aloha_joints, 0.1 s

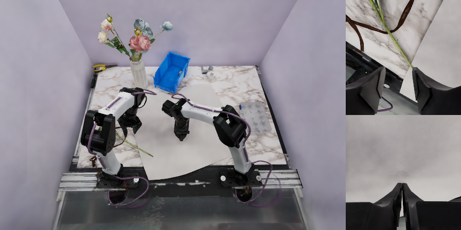R joints 49 122 90 -64 3 57, 215 -18 33, -3 -9 -99, -14 -99 10, 0. L joints -17 101 71 -74 -15 -50, 229 256 86, -14 32 -94, 49 -80 -35, 43. Camera -165 45 970, 49 -2 -87, -2 -100 1
[-0.296, 1.756, 1.246, -1.291, -0.262, -0.873, 0.51, 0.863, 2.122, 1.571, -1.111, 0.044, 1.001, 0.00]

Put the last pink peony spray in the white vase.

[-0.187, 1.981, 1.536, -1.482, -0.506, -0.895, 0.52, 0.861, 2.248, 1.769, -1.186, 0.015, 0.979, 0.00]
